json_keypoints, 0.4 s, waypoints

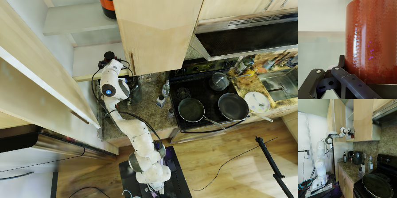R 745 59 746, 92 -12 -37, 13 99 2, 73. Camera 54 12 1446, 42 -13 -90, -31 -95 0
{"arm": {"points": [634.4, 73.2, 790.5, 739.0, 13.1, 745.6, 751.3, 105.4, 747.2]}}

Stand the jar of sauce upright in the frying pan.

{"arm": {"points": [506.2, 67.9, 781.5, 594.9, -4.1, 736.1, 618.0, 43.5, 736.7]}}
